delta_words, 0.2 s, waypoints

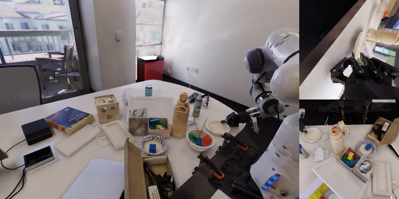R 523 613 856, -86 50 9, -50 -85 -17, 29. Camera 641, 2 46 89, 100 -4 0

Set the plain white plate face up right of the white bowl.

R right 0 tipaway 0 close 1
